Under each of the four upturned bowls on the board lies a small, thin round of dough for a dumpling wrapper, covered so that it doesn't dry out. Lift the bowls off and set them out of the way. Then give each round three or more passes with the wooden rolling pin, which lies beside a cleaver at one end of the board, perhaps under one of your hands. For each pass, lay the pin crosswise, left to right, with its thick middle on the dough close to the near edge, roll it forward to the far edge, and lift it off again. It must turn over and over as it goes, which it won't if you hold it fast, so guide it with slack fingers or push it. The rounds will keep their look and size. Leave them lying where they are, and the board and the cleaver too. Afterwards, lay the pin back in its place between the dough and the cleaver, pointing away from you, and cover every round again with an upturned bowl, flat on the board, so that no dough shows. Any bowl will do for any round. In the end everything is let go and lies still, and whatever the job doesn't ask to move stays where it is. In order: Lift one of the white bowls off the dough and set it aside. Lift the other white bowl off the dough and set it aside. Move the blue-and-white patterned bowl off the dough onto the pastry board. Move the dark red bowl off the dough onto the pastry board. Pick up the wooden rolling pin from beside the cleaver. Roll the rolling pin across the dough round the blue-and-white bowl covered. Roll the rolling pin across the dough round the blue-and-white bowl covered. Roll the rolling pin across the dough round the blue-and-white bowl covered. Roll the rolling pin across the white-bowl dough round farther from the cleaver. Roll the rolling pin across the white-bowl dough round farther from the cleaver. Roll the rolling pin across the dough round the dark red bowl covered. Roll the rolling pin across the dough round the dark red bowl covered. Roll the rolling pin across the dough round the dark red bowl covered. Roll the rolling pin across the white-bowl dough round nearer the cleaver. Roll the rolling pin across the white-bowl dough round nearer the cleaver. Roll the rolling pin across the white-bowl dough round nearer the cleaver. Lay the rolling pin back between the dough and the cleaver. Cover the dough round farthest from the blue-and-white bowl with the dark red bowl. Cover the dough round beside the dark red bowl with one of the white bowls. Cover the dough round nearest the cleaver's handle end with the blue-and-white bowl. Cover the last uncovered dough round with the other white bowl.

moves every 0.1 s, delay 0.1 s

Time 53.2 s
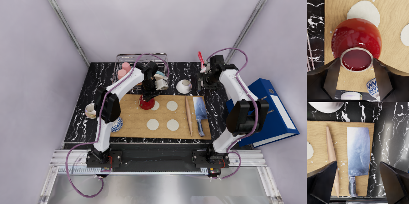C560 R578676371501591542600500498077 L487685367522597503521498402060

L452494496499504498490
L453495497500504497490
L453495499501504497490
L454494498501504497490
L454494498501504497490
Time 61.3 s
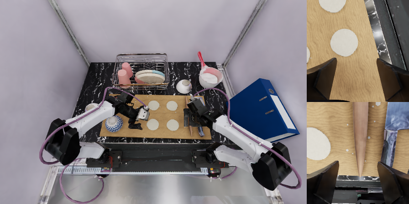C560 R556695324499589546600502497070 L487685321574564479471503404074

R504505499501501497500 L508501500498501498500
R503503500 L507502499
R502501501 L505503500
L503503500
L501503500
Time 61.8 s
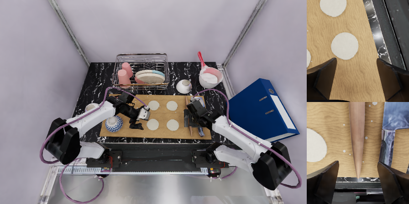C560 R557696324502588547600499496070 L489685321575563478470502405074

hold
hold
hold
R499509499499499500486
R498516498500498500486
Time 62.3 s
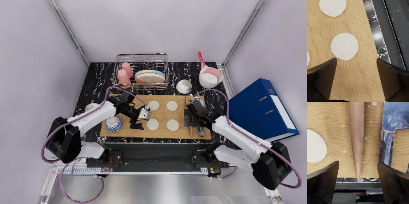C560 R557697324502588547600499496068 L489686321575563478470502405074

R498518497500498500489
R498517499
R497512503
R497511504
R498508503
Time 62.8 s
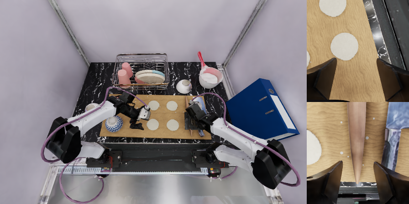C560 R557703323502589546600499498057 L489686321575563478470502405074

R498507503
R498507503
R498509502
R499509501
R499506501
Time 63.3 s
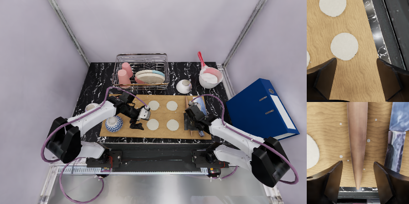C560 R557706323502588547600499498057 L489686321575563478470502405074

R499502502
R499501502
hold
hold
hold
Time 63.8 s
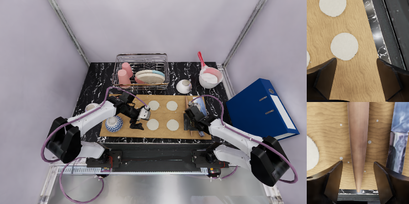C560 R556707323501588547600500498057 L489686321575563478470502405074

hold
hold
hold
hold
R500500500499500500460 L500500500500500500492
R500500500499500500460 L500500501501500500492
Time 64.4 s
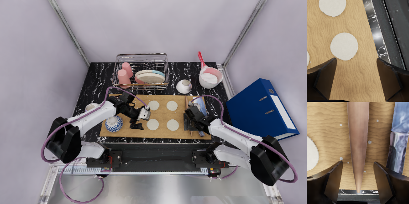C560 R556708323502588547600499498051 L489686321575563477470501405073

R500499500500500500464 L500500501501500500494
R499499501500500501489
R499498501500500501490
R499498501500500501490
R499498500
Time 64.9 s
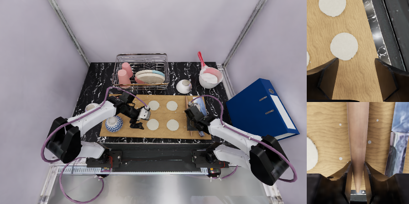C560 R556708323502588547600499498021 L489686321575563477470501405066

R499499500
R499499500
hold
R499485500
R499472500
R496467500500495501490
R493467501501491502490
R494479499499483501490
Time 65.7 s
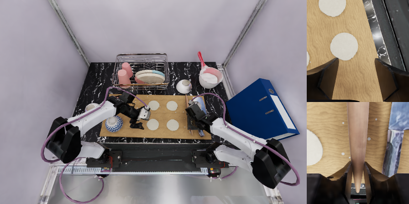C560 R556702323500588547600500499021 L489686321575563477470501405066

R497489496497478500490
R496493497497473501490
R494492500499471502490
R491492501500469504490
R490492501500468504490
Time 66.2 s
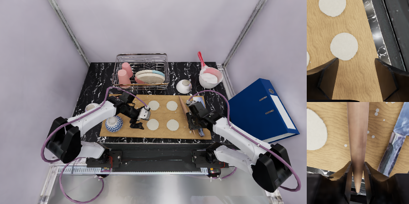C560 R556700321489590541597501523021 L489686321575563477470501405066

R489493501500468504490
R488493501500468504490
R488493501500468505490
R488493502500468505490
R488494502500468505490
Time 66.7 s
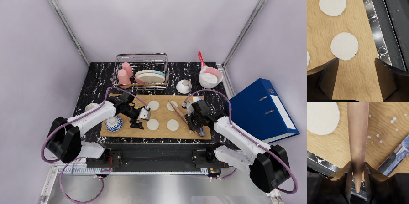C560 R555700320474591533584504553021 L489686321575563478470502405066

R487494501500467505490
R487494500499467506490
R487494499499468506490
R487494499499468506490 L507503500
R487494498499468506490 L514506500
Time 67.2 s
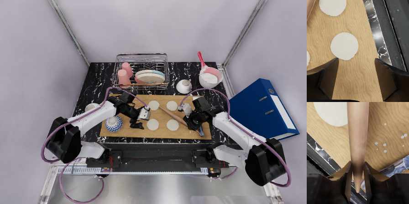C560 R554700320463591519561508579021 L489686321575563478470502405066

R488495497498468507490 L522509500
R488495497498468507490 L527512501
R489495496497468507490 L531515503497497501500
R489495496497469507490 L532515505497496501500
R490495496498476507490 L525510506498495500500
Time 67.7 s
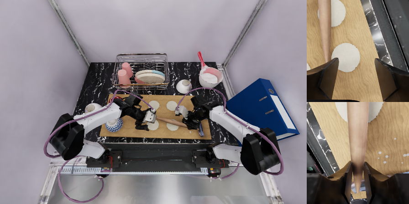C560 R553700320458591503530511595021 L498689319574563476466504406066

R490497495498481507490 L523507508498495500500
R491498494497484507490 L521504508499495499500
R490498494496486506490 L521506507498496500500
R490498495496488506490 L520504506499496500500
R490496496497491506490 L515501507499496499500
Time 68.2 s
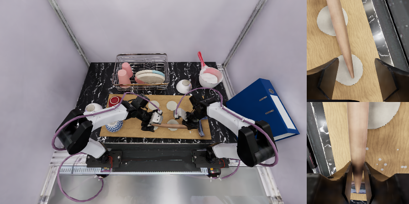C560 R552702319457590493510513599021 L505693319574563476467502406066

R490498496498494506490 L514498509500497499500
R491500496497496506490 L514498509500497499500
R491503496497497505490 L514499508
R491506494496498505490 L516497508
R491508494496498505490 L517495509500497498500
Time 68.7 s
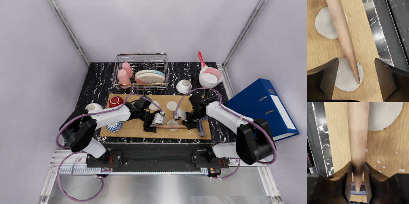C560 R552702320457590491505512599021 L507695319573564476468501405066

R492507493496498505490 L516494510500497498500
R493505491496498505490 L514493510501497498500
R493503491496498505490 L511492510501498498500
R493502491496498505490 L510491510501498498500
R493501491496498505490 L510492510500498498500
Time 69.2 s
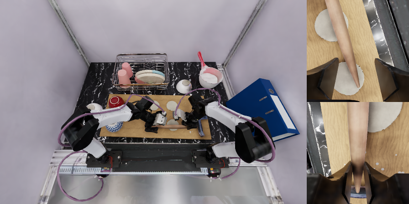C560 R552704320456590492505512599021 L509696319573564476468501405066

R493501491495499505490 L510492510500498498500
R494501491496499504490 L508494508
R495501493496499503490 L504497505
R497501495 L501499502
R499500497
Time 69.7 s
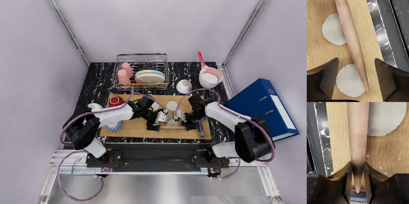C560 R550704319453587489503515599021 L511694321574563477470502405066

hold
hold
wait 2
R499500501 L500507500
R499501501 L500513500
L500514500
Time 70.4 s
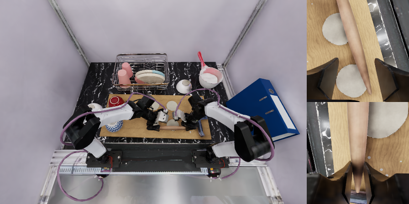C560 R549704318452587488503516599021 L512694321575563478470502405066

R499502501 L498517498
R499503501 L496518496
R499504501 L495519494
R499504500 L493519493
R499504500 L492519492
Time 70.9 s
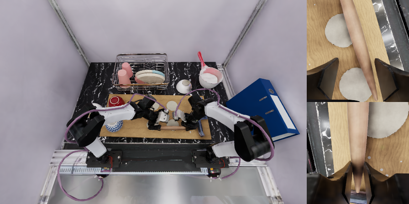C560 R549705318452587488503516599020 L513697323576562479470504405066

R500504500 L492518493
R500505499 L492520492
R500505499 L492519492
R499504500 L492516492
R499503500 L492513492
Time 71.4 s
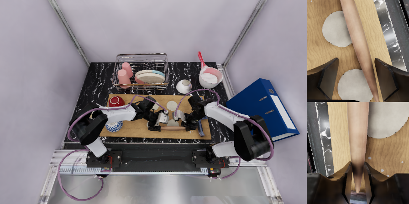C560 R550705318452587487503516599020 L514701323576562479470504405066

R499502500 L492511492
R499502500 L492511492
R500502500 L491511491498500502500
L492510492
L495506495
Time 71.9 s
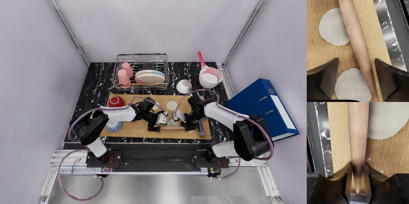C560 R549706318452587487502516599020 L512703322575562478470503405066

hold
L501497501
L501497501
L500498500
L500498500
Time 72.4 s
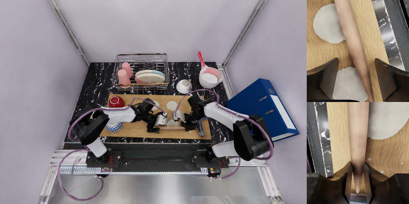C560 R549706318452587488503516599020 L511704321575563478470502405066

L500498500
hold
hold
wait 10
R500501500501500499514 L500501504501497501490
R500501501501500499510 L500502509502494502490
